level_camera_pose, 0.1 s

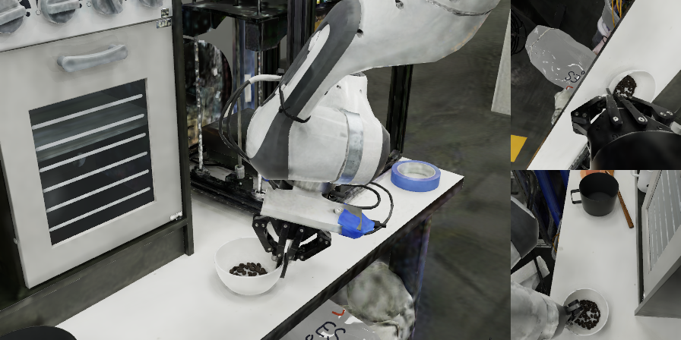R 42 578 806, -21 98 2, -97 -21 11, 5. Camera 611, 0 44 90, 100 0 0
R510644452479598502403479511005

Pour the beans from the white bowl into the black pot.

R510646453479598502403479511000
